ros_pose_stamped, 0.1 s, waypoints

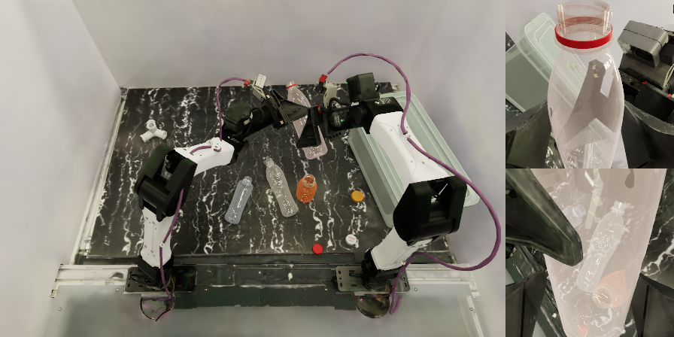R 343 -120 227, 26 77 -58, 61 -60 -52, 80. L 409 -108 270, 44 -88 16, -51 -10 86, 60. Camera -171 19 944, 50 2 -86, 0 -100 -2
right_pose: {position: {x: 0.3433, y: -0.1203, z: 0.2274}, orientation: {x: -0.856, y: -0.244, z: -0.259, w: 0.376}}
right_gripper: {position: 0.0795}
left_pose: {position: {x: 0.4092, y: -0.1078, z: 0.2696}, orientation: {x: 0.648, y: -0.018, z: 0.360, w: 0.671}}
left_gripper: {position: 0.0600}

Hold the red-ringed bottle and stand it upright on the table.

right_pose: {position: {x: 0.3333, y: -0.1403, z: 0.2374}, orientation: {x: -0.856, y: -0.244, z: -0.264, w: 0.371}}
right_gripper: {position: 0.0804}
left_pose: {position: {x: 0.4072, y: -0.1078, z: 0.2736}, orientation: {x: 0.644, y: -0.019, z: 0.361, w: 0.674}}
left_gripper: {position: 0.0541}
